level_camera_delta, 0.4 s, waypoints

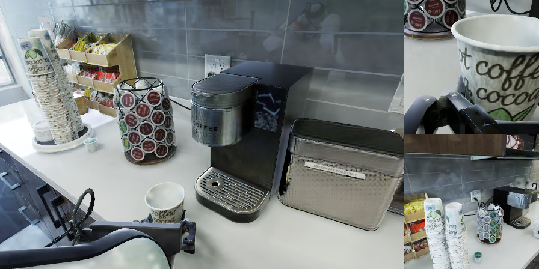R -87 412 369, 5 19 98, 100 0 -5, 70. Camera 474, -1 48 88, 100 2 0

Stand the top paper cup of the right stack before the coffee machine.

R494508512502498500500
